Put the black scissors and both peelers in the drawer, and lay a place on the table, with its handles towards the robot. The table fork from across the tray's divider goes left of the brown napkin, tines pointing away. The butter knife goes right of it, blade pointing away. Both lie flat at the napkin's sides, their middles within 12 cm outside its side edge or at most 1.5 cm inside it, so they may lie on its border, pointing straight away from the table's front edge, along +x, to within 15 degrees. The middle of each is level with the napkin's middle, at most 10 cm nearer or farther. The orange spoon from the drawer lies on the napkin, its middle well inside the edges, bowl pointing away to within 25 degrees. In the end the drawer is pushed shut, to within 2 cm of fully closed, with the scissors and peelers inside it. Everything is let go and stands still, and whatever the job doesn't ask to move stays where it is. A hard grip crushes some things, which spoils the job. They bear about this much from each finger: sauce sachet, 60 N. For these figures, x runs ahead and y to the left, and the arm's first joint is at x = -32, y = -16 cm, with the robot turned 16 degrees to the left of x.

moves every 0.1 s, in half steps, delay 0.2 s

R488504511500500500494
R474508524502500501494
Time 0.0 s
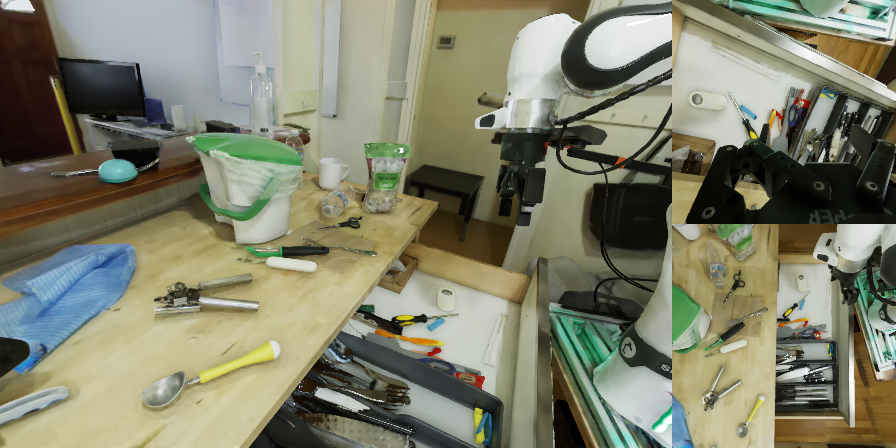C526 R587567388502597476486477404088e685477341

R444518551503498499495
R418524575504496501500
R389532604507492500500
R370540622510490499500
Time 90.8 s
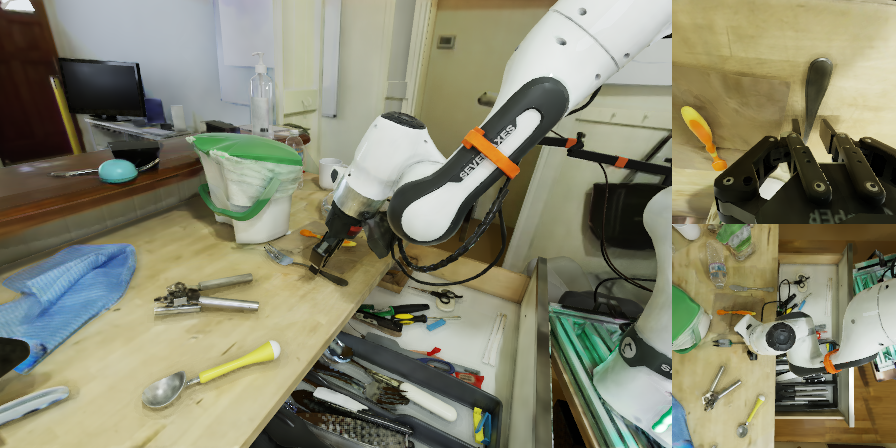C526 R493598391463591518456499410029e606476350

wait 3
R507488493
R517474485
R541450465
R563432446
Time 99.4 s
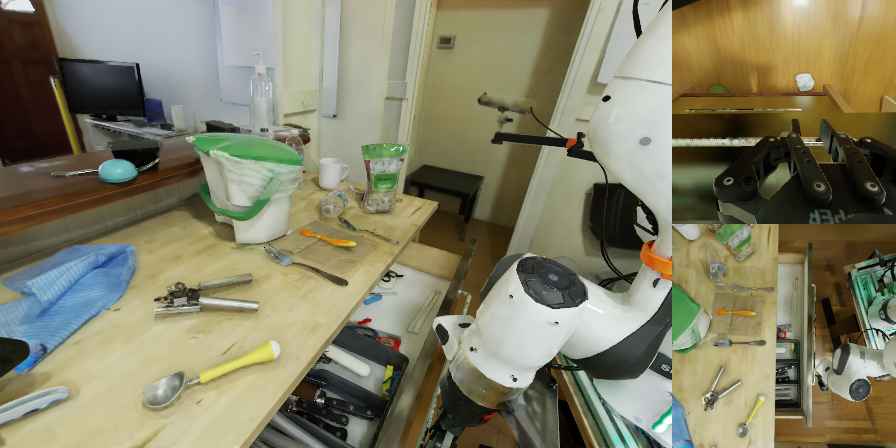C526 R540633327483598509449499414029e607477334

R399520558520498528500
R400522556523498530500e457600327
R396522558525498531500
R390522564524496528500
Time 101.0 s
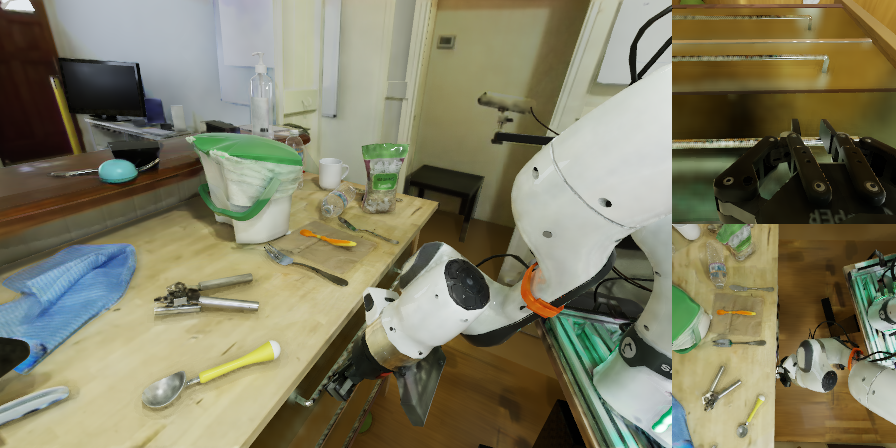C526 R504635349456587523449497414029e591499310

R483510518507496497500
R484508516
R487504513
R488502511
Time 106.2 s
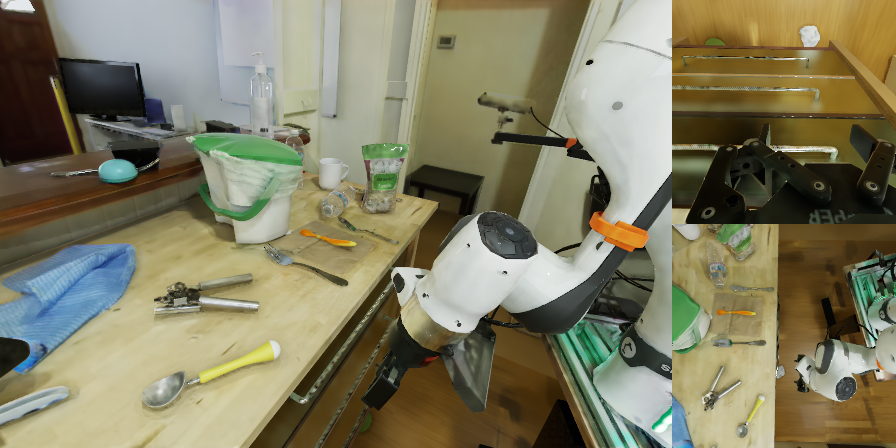C526 R521621340471594517451500413088e610475338

hold
hold
hold
hold
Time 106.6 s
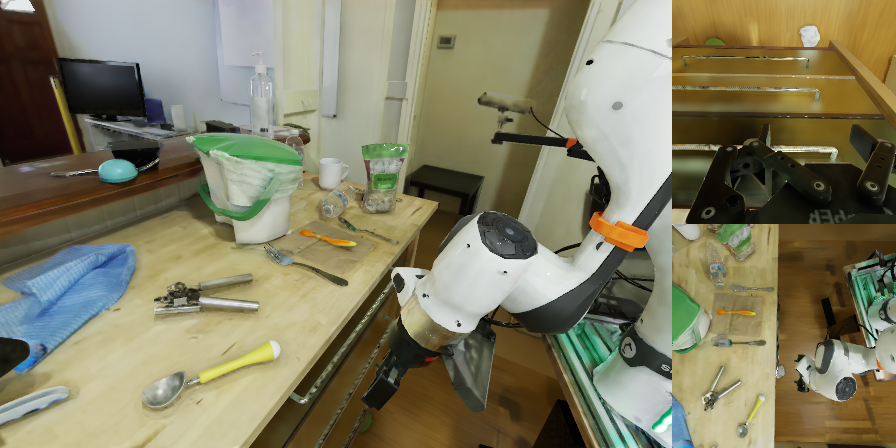C526 R521621340471594517451500413088e610475338

done
